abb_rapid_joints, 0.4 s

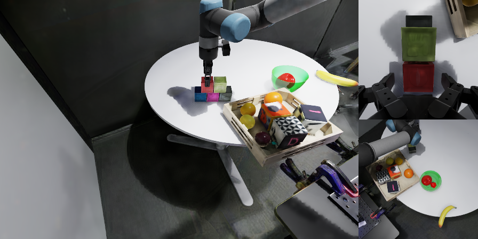R joints -176 -48 81 -123 -90 124, 703 183 108, 0 1 -100, -87 50 0, 85. Camera 126 542 548, 66 -23 -71, -41 -91 -8
MoveAbsJ [-176.1,-48.3,80.7,-122.6,-89.8,123.8], vmax, fine, tool0;
g_MoveTo 84.8;

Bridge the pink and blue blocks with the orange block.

MoveAbsJ [-176.2,-54.3,75.6,-111.3,-89.8,123.8], vmax, fine, tool0;
g_MoveTo 85.0;
